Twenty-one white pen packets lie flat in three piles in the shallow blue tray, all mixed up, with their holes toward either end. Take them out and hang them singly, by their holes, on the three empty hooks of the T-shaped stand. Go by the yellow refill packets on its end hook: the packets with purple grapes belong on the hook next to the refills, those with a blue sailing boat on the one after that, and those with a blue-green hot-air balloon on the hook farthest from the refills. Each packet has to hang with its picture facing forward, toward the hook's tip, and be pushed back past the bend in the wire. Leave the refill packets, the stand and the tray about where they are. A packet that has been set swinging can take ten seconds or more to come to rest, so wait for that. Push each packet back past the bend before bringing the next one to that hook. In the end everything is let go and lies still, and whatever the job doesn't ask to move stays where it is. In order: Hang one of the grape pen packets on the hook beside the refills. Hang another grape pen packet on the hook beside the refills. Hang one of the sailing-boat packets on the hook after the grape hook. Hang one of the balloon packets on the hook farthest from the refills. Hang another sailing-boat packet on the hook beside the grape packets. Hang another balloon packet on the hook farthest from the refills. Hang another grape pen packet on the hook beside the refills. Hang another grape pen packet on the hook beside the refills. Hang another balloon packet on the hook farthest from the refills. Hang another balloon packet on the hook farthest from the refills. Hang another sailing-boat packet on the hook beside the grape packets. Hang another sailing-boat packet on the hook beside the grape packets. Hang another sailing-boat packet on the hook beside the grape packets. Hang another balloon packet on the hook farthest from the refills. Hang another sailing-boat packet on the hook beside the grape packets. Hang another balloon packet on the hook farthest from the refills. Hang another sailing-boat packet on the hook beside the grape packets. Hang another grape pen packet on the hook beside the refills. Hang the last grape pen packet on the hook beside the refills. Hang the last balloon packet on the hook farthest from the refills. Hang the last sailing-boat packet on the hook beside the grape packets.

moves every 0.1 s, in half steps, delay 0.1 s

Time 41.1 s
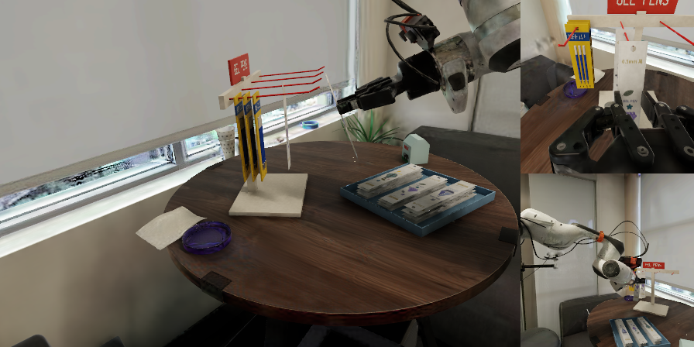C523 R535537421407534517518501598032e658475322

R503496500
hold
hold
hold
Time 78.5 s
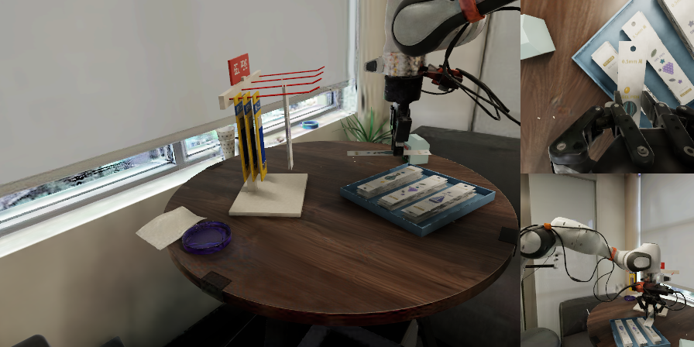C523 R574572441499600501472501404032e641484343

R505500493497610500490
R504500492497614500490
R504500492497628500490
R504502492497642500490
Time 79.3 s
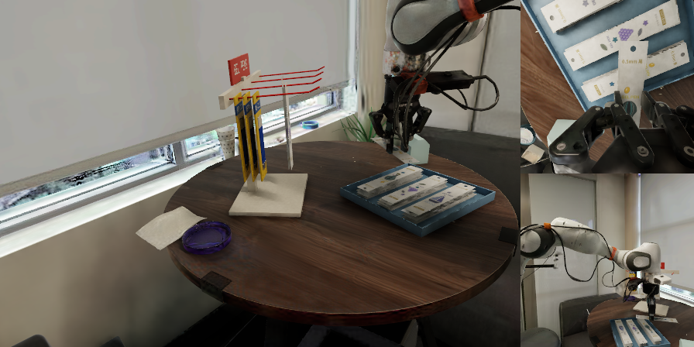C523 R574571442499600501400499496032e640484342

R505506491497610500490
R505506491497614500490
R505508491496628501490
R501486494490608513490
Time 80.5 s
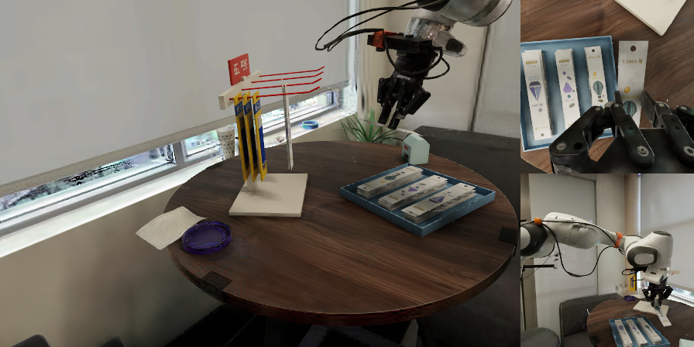C523 R568556447460592495463489592032e645482342

R465450546490530546490
R462454548490530546490
R460458549490528546490
R456464550490528546490
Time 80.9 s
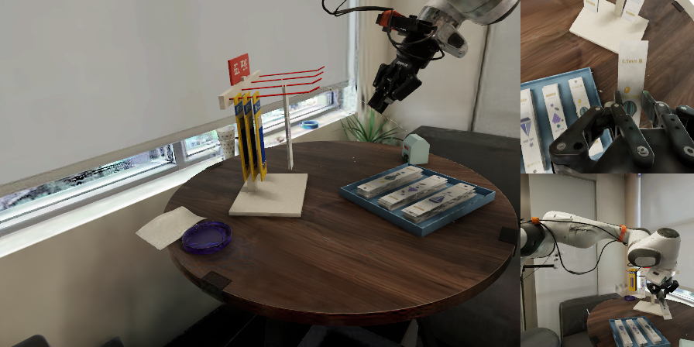C523 R562547453438579497480488597032e646482343

R453468553490528546490
R450474550492528545490
R454480544493526539490
R460488537492522532490
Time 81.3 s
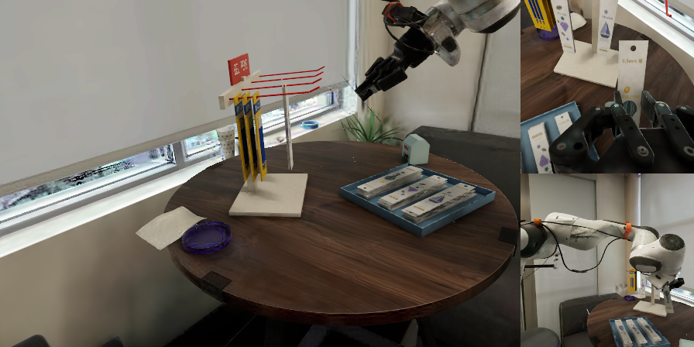C523 R554540459421561503497491599032e646483345

R468494528492520529490
R475498523493520526490
R479504519495518522490
R486508514495516519490
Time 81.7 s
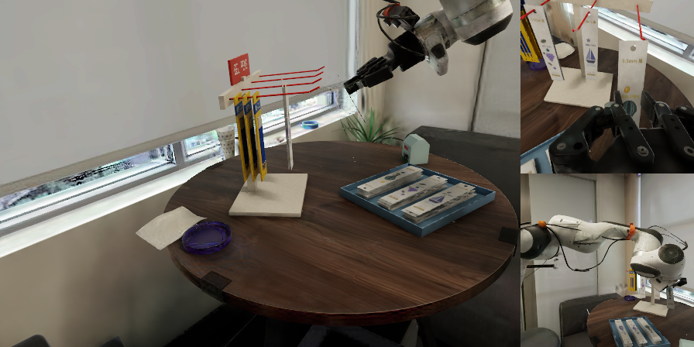C523 R548536464413548509507495600032e644485346

R495512507496512514490
R495514504496512514490
R497514502495514517490
R494514502496516518490
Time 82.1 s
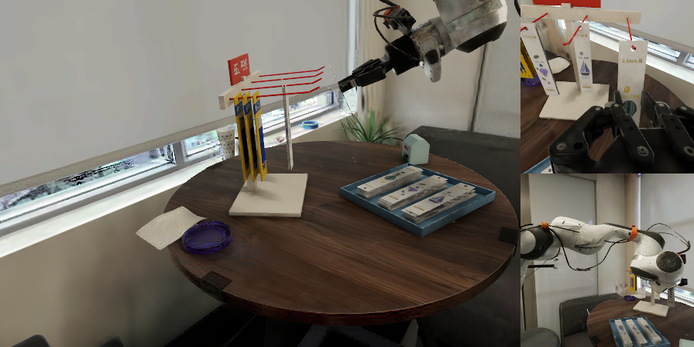C523 R545535465409540512512498599032e643485347

R497518500497512512490
R503520498497508505490
R509518495497506502490
R512516498
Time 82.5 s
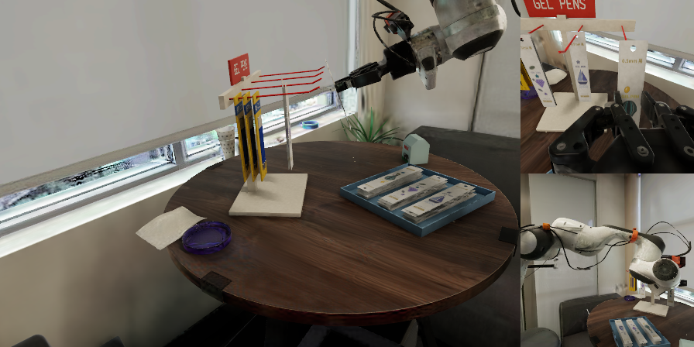C523 R543535466407534515516500599032e643485347

R513516497
R512518496
R511514494
R508508494
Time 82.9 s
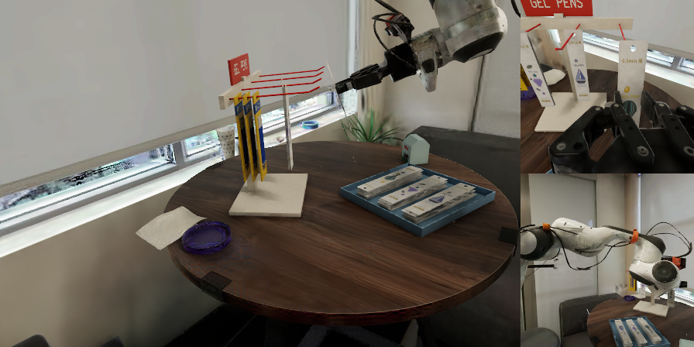C523 R543537466407533517518501598032e643485347

R505498493
R505494493
R503492495
R502496496
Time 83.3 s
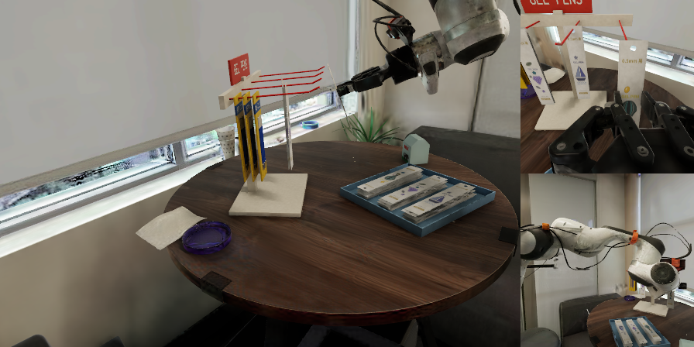C523 R544538466407533517519501598032e644485347

hold
hold
R498504501
hold
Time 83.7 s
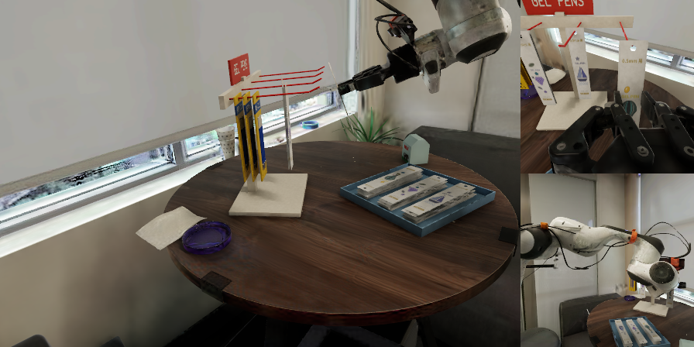C523 R544537465407533517519501598032e645484346

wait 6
R491500505
R485500507
R485500507
R486500508
R489500509
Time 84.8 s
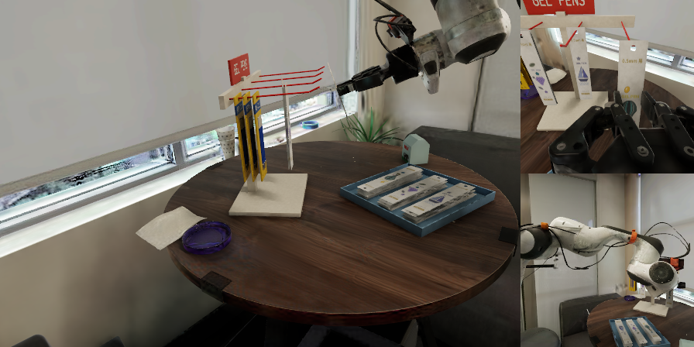C523 R544537465407533517518501598032e644484346

R490500510
R490500510
R490500510
R490500510
R492500509
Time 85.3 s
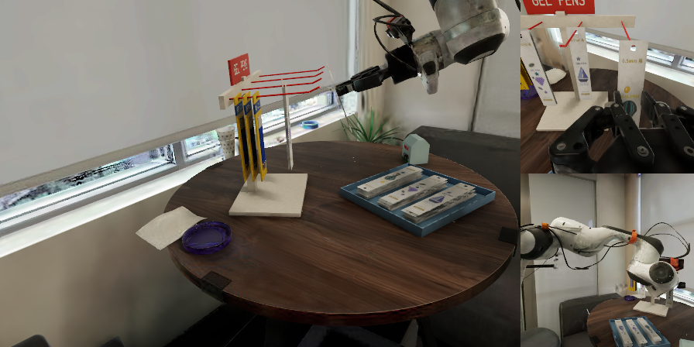C523 R543537465407533517518501598032e644485346

R493500508
R497498505
hold
hold
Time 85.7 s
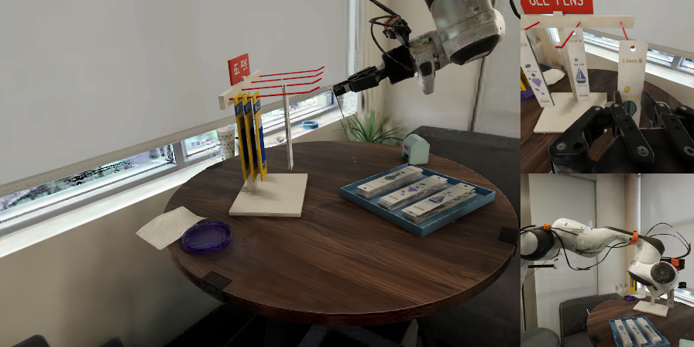C523 R542538466407533517518500598032e643485347

hold
R502500499
R499500498
R499502498
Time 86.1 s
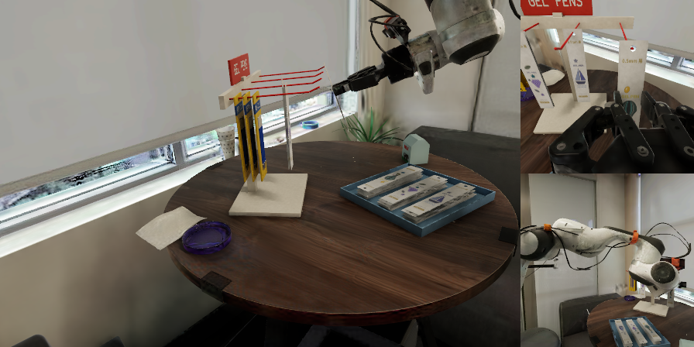C523 R542537466407533517519501598032e643486348

R497502500
R496502501
R493504501
R491504502
R490506503
R492504503
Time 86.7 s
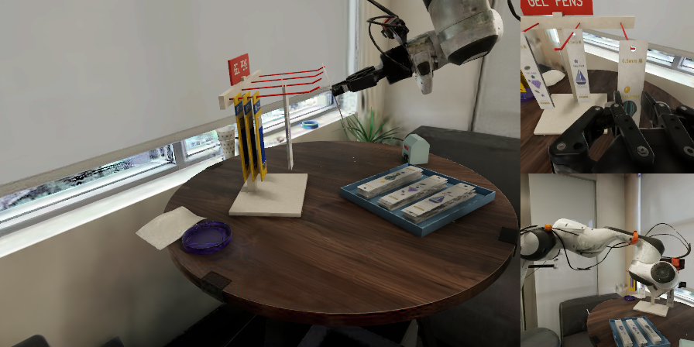C523 R541538466407533517519501598032e643486348

R495504504
R498502501
hold
hold
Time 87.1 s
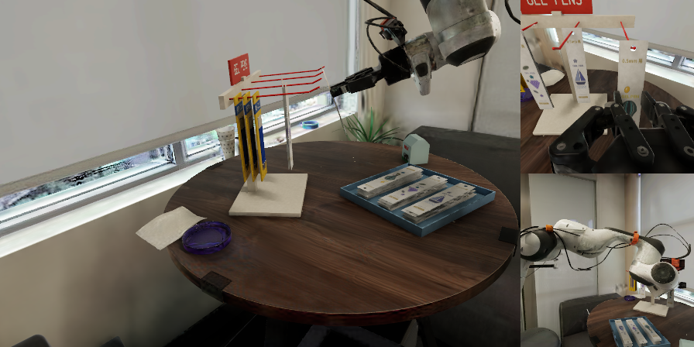C523 R540538466407533517519501598032e642486348

hold
R491502502
R485506504502500503490
R472510507503500513490
R463514509506500523490
R447514511510498533490
R435512511512498541490
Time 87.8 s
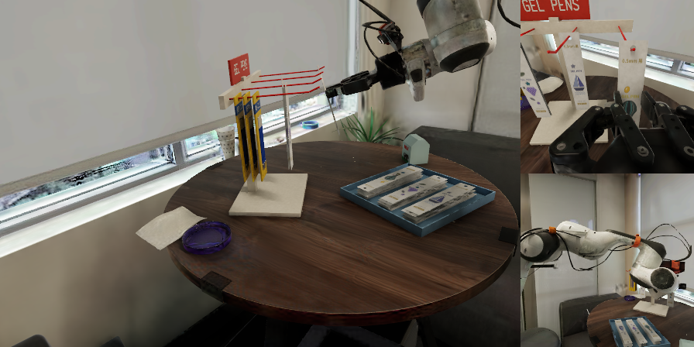C523 R536539467405527519520503598032e640488350

R429506513514496543490
R434502514514494540490
R450498514512494531490
R460498514509494521490
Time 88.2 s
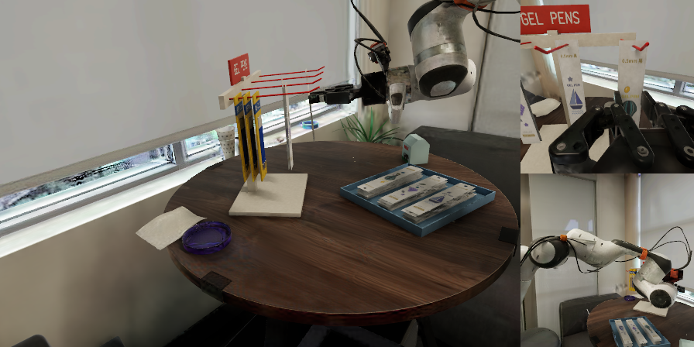C523 R526541468402507520521503598032e636493355

R467498510507496512490
R471498508506496508490
R480496503507496505490
R482496504505496503490
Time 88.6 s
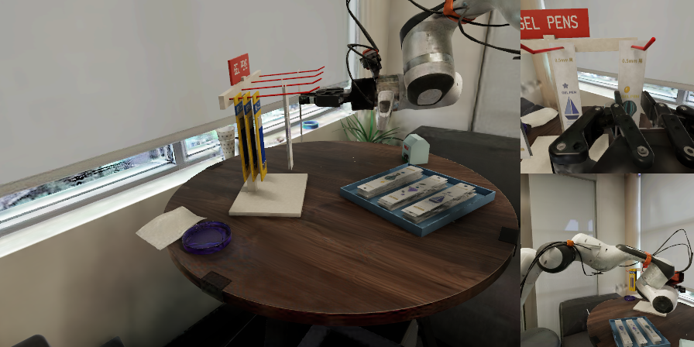C523 R520541470402501520520503598032e633496358

R484496505505498503490
R482498504
R481498505
R481498505
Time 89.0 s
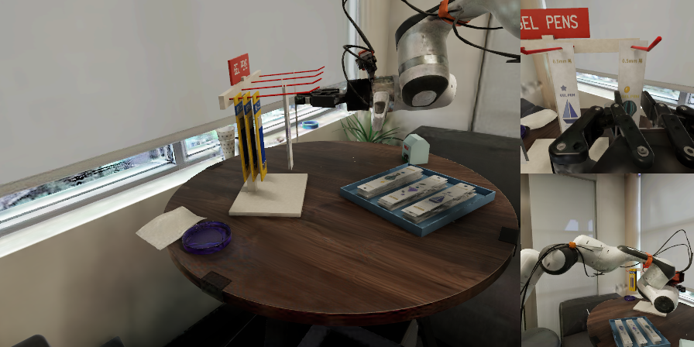C523 R518541470402500519519503598032e632498359

R484498505
R488498504
R492498503
R497498502
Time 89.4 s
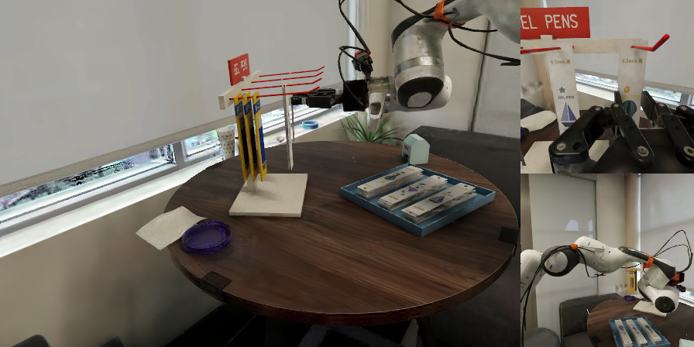C523 R516541471402500518518502598032e631499360

hold
hold
hold
hold
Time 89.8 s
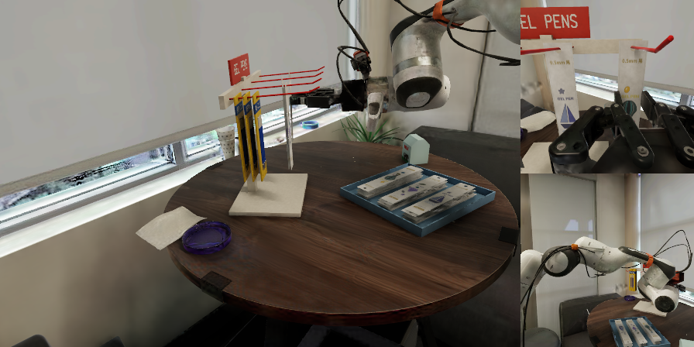C523 R515541471402500519519502598032e631499360

R504500502
R504500502
hold
hold
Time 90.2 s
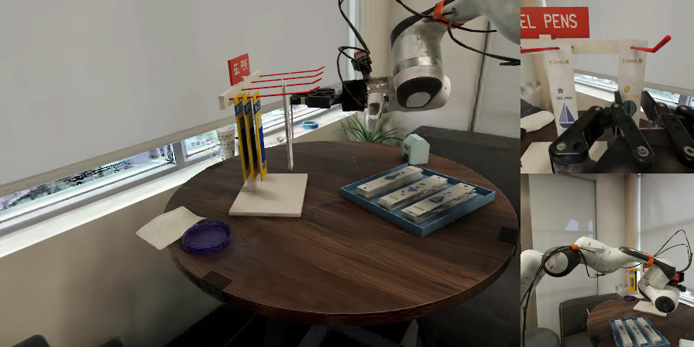C523 R516541471402499519519501598032e631500361

hold
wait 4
R502500499500500500515
R502500499500500500515
R531500494500500500515
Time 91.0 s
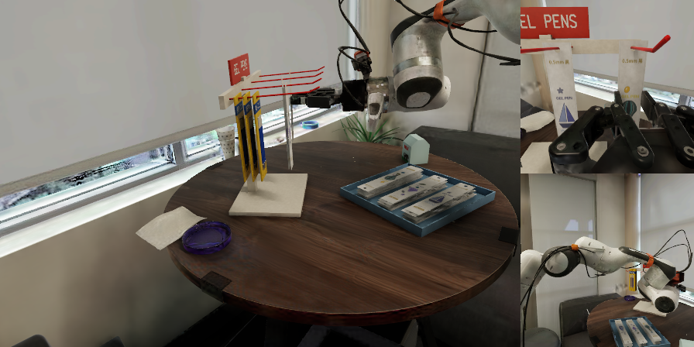C523 R516541471402499519519501598035e632499361

R558500487500500500509
R584504471506490485500
R600504452512480473500
R580500447510480474500
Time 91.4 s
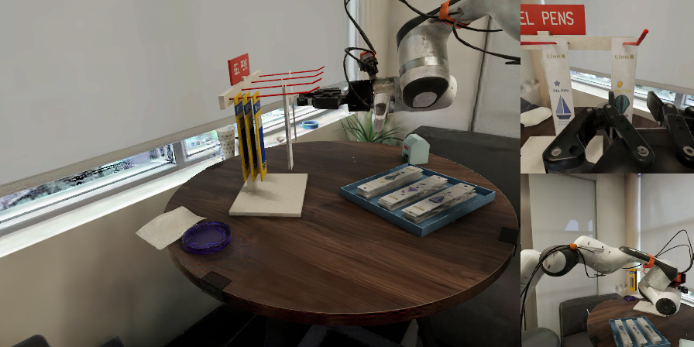C523 R523542472402503517517496598047e634497360

R579502432509478470500
R576512419510474464500
R563516428505478471500
R570516424507476467500
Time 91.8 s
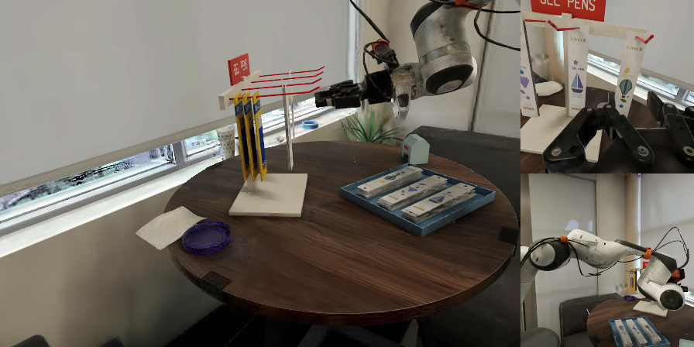C523 R531543467402515510508487599047e639493357

R576522419509474463500
R564520429504480469500
R568518425505480468500
R575522418509476463500
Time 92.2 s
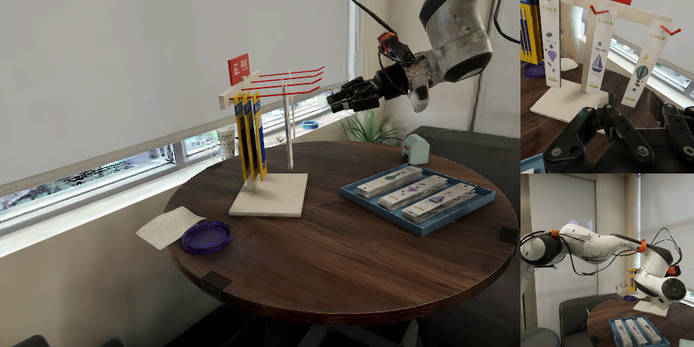C523 R538545461404529502496480598047e642489353

R564520429505480468500
R568518425505480465500
R574522419507478461500
R562520430505482468500
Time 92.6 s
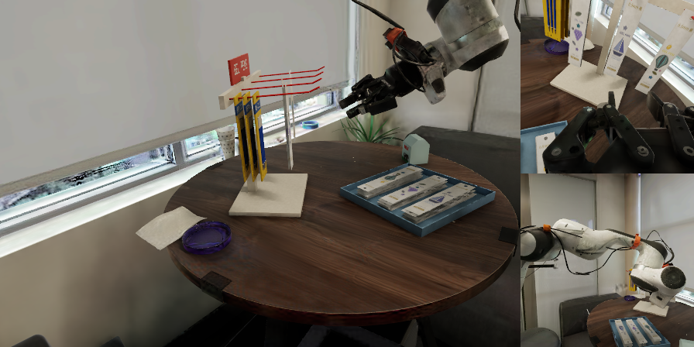C523 R546548454410544495483474595047e645486349

R567520424507482467500
R575524420509478463500
R565522431505482468500
R570520427505482465500
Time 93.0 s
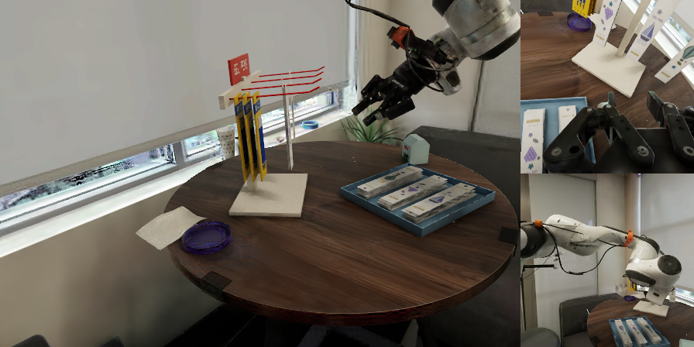C523 R553551447419558490469471590047e648483344

R576524422509480463500
R566522432505484468500
R570522427508484465500
R577526424510482461500
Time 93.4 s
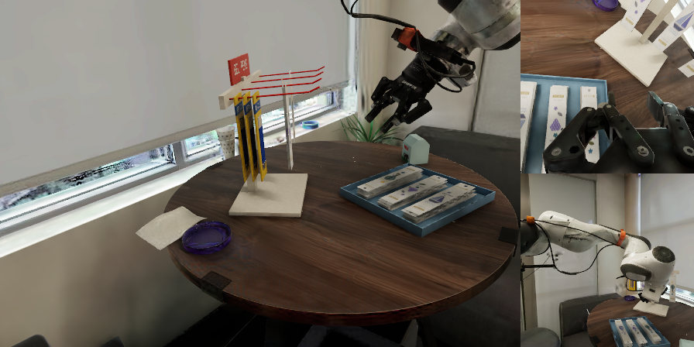C523 R560555440430570487455471585047e650480339

R566522435508486468500
R568524431508484465500
R575528428511482463500
R565524441508488468500
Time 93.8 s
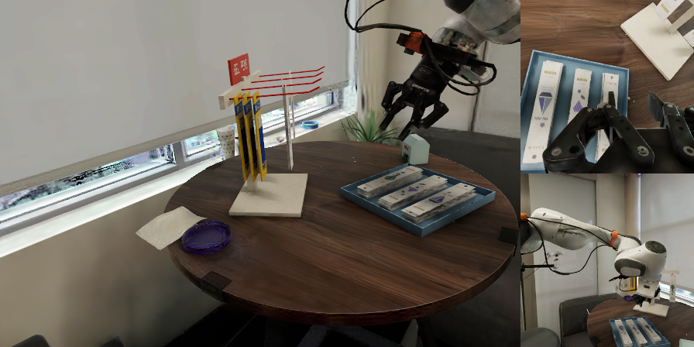C523 R567559432443581486443473577047e653478334

R567526437511486466500
R573530432516484462500
R562526443512488467500
R561530439515486468500
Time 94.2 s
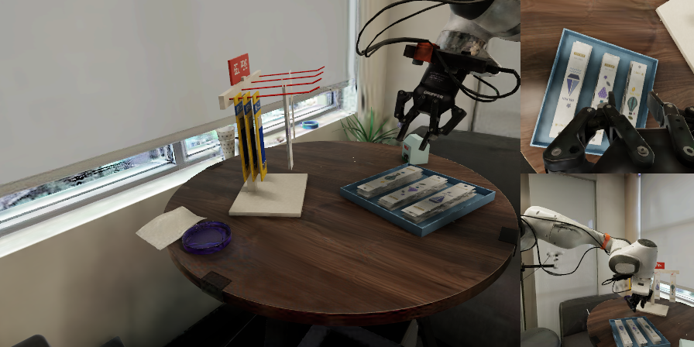C523 R575563425459590486431479569047e656476330

R565536441517484464500
R555530454515490470500
R555538454516488469500
R553542458519488469500
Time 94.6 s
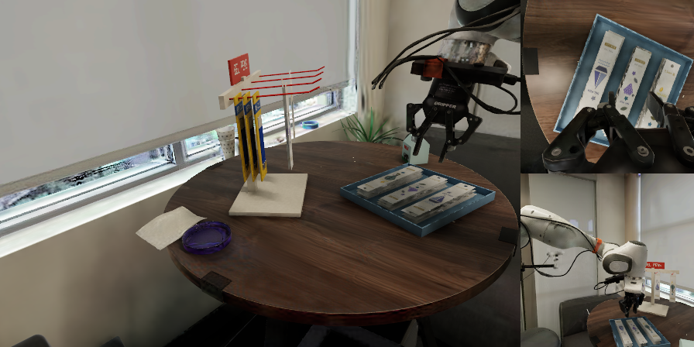C523 R581568418474596488422487561047e658475325

R550540463518488471500
R542540469519486469500
R535536477519486469500
R529530485519488472500
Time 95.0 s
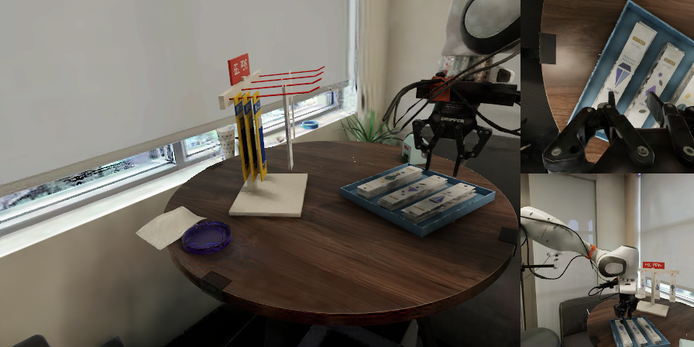C523 R586575413489599493415495553047e659475323

R521518491518446484500
R518508496514410492500
R517500502509416495500
R519498505509398498500
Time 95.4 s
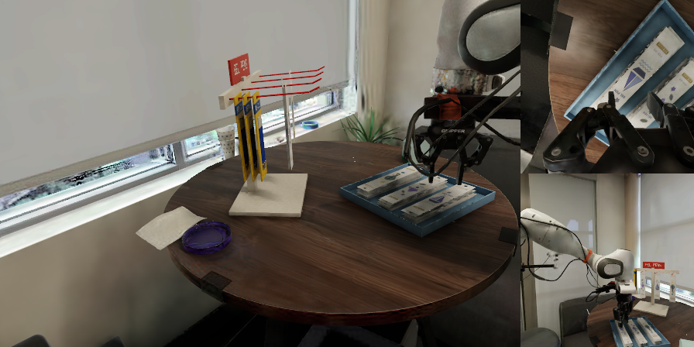C523 R587579411498600497404499527047e658475322

R519496505507384499500
R519496505507404499500
R519496505507392499500
R517496505507380499500
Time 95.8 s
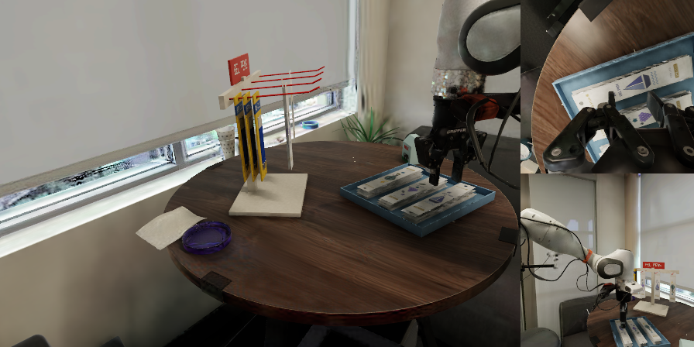C523 R587579411499600497403498476047e659475322

R517496505507402499500
R517496505507392499500
R517496505507380499500
R517496505507402499500
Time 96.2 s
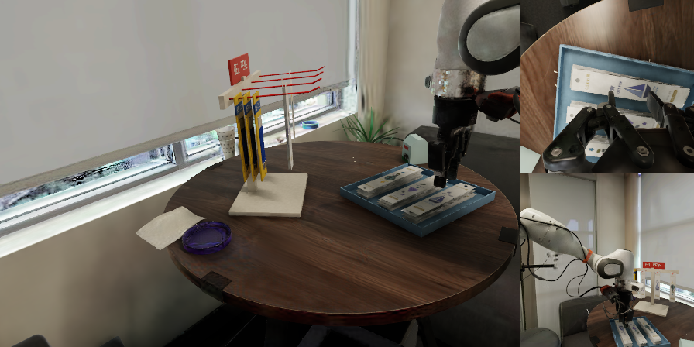C523 R587579411499600497431497428047e659475322

R518496506507392499500
R518496506507382499500
R518496506507404499500
R518496506509392498500
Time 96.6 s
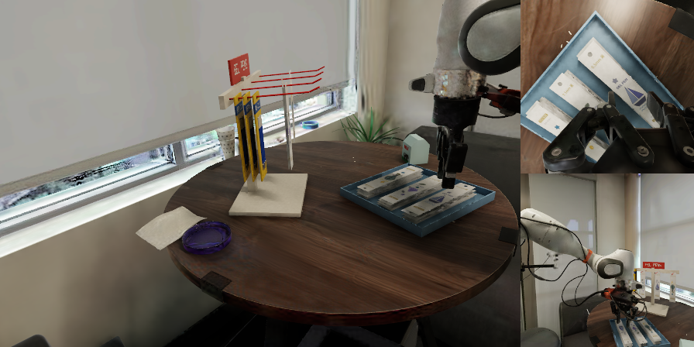C523 R587579411499600497480497402047e659475322

R518496506509380498500
R517496505507402499500
R517504505506434498500
R517512505506460498500
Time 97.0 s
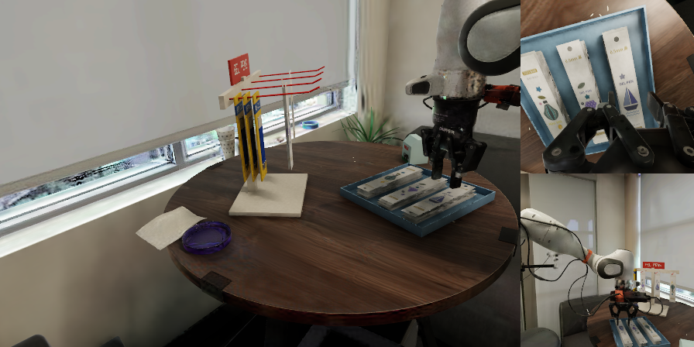C523 R587579411499600498531498405047e659475323

R517516505506472498500
R515520506507478499500
R515520509507482499500
R513522510506484498500
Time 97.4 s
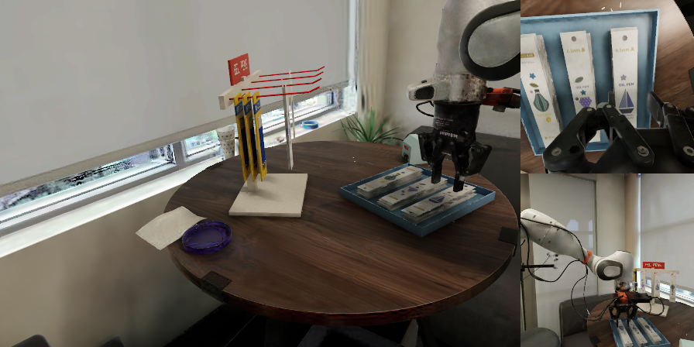C523 R588581410499600498545499411047e659475323

R513518510506484498500
R511512511506488498500
R511508511507494499500
R511502511507496499500
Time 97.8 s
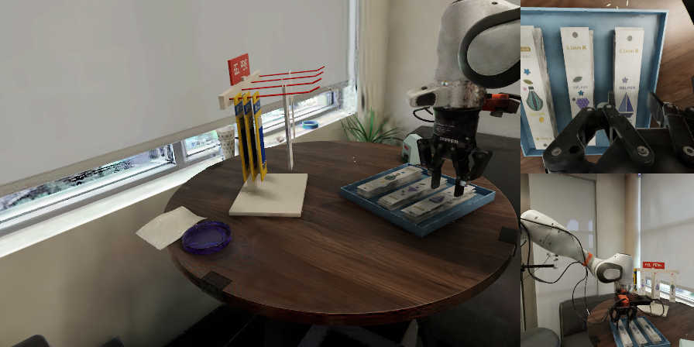C523 R588583410499600498551498414047e658475323

R511500511507498499500
R513500510506498498500
R513500510506498498500
R511500507
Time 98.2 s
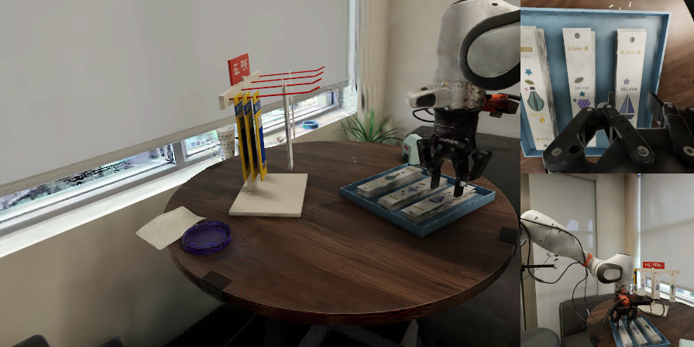C523 R588584410500600499552499414047e658475323

R507498502
R504498499
R503496498
R500496497
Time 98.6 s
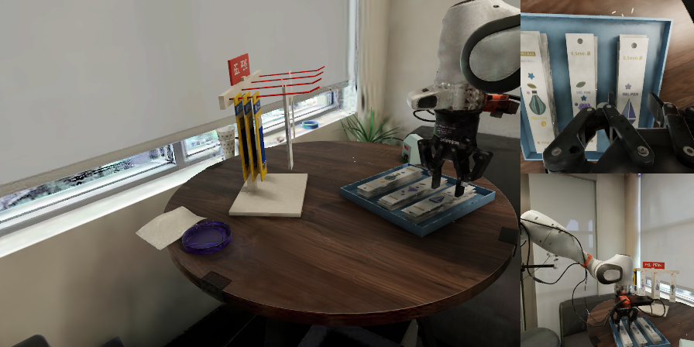C523 R589584411500600500552500415047e659475324

R500496497
hold
hold
hold
